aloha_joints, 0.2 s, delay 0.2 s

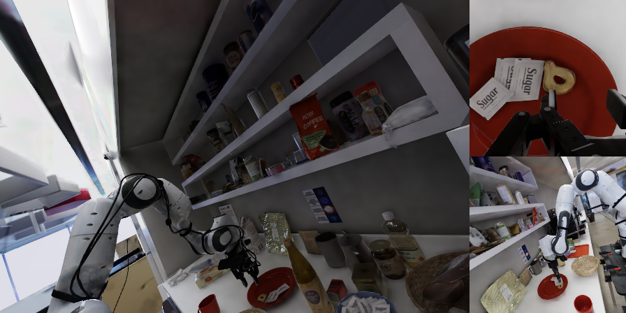R joints 18 28 2 -124 2 153 -10, 533 207 86, 2 4 -100, -50 87 3, 56. Camera 141 -663 557, 58 81 10, 76 -49 -43
[0.316, 0.488, 0.042, -2.162, 0.027, 2.671, -0.182, 0.63]

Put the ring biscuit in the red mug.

[0.345, 0.550, -0.004, -2.090, -0.009, 2.625, -0.131, 0.64]
